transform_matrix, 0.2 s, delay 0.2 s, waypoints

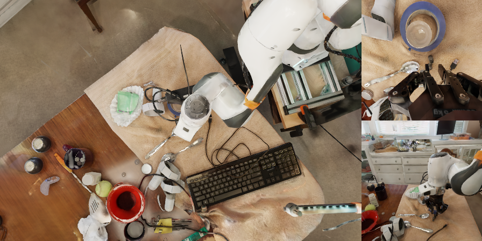R 476 186 68, -1 0 -100, -100 0 1, 28. Camera 555 292 1152, -3 -11 -99, -97 26 0
matrix: -0.001 -1.000 -0.006 0.476 -1.000 0.001 0.005 0.186 -0.005 0.006 -1.000 0.068; gripper: 0.028

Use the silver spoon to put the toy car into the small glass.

matrix: -0.027 -1.000 -0.002 0.478 -1.000 0.027 -0.004 0.185 0.004 0.001 -1.000 0.044
